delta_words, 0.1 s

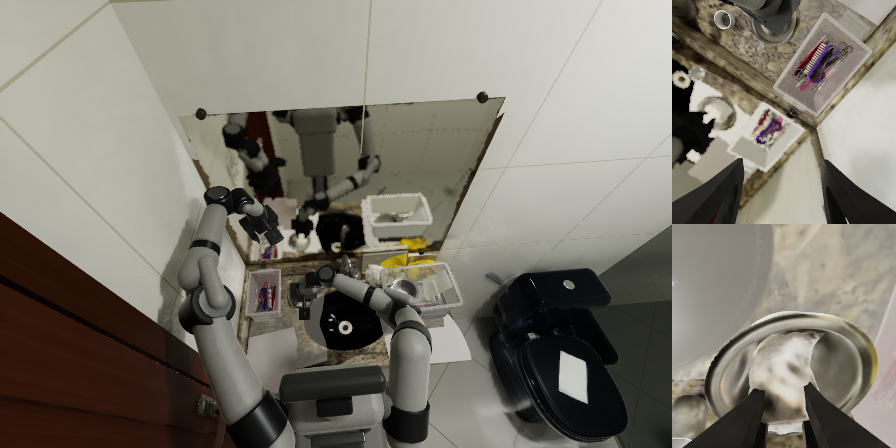R -155 1119 497, -17 98 10, -98 -15 -11, 19. L -242 765 553, 0 100 0, -77 0 -64, 48. Camera 1182, -1 79 62, 100 2 0

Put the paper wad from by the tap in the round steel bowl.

R left 3 down 6 away 3 tipaway 1 ccw 1 close 3 L tipaway 0 open 1
